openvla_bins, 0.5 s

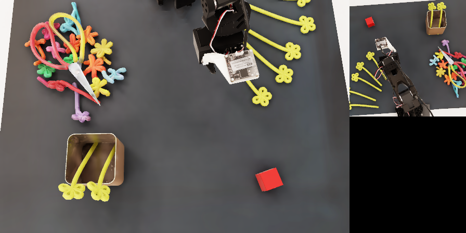R 82 -85 547, 8 46 89, -98 21 -1, 18. Camera 561, 0 -24 -97

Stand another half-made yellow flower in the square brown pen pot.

137 122 132 124 117 97 37
